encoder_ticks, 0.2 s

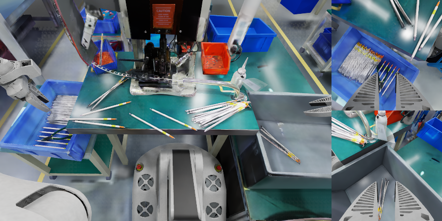R joints -117 -79 48 -92 20 -33 78, 466 -508 71, 44 33 -83, 74 -66 13, 46. L joints -39 65 148 -50 -39 1 -78, 502 589 44, 9 -15 -98, -89 -46 -1, 45. Camera 23 76 660, 59 0 -81, 0 -100 0
717,1149,2592,1004,2279,1674,2934,46,1601,2788,3736,1484,1607,2056,1160,45

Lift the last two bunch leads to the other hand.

662,1120,2647,991,2302,1663,2940,47,1536,2818,3751,1397,1604,2142,1183,46
